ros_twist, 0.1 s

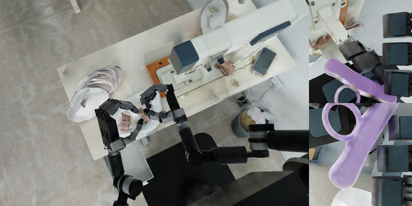R 405 98 320, 11 99 -9, -92 14 37, 8, tips -111 -72 125, -101 -101 119, -67 -105 113, -41 -118 109. L 388 123 317, -1 -95 -30, 100 -1 -1, 30, tips -109 69 128, -100 102 125, -77 122 126, -54 139 120. Camera 164 165 1211, 26 -12 -96, -43 -90 0

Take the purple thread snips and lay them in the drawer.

right_twist: {linear: {x: 0.000, y: 0.000, z: 0.000}, angular: {x: 0.00, y: 0.00, z: 0.00}}
right_gripper: {position: 0.007}
right_thumb: {thumb_x: 0.000, thumb_y: 0.000, thumb_z: 0.000}
right_index: {index_x: 0.000, index_y: 0.000, index_z: 0.000}
right_middle: {middle_x: 0.000, middle_y: 0.000, middle_z: 0.000}
right_ring: {ring_x: 0.000, ring_y: 0.000, ring_z: 0.000}
left_twist: {linear: {x: 0.002, y: 0.009, z: -0.040}, angular: {x: -0.13, y: 0.23, z: 0.17}}
left_gripper: {position: 0.030}
left_thumb: {thumb_x: 0.000, thumb_y: 0.000, thumb_z: 0.000}
left_index: {index_x: 0.000, index_y: 0.000, index_z: 0.000}
left_middle: {middle_x: 0.000, middle_y: 0.000, middle_z: 0.000}
left_ring: {ring_x: 0.000, ring_y: 0.000, ring_z: 0.000}
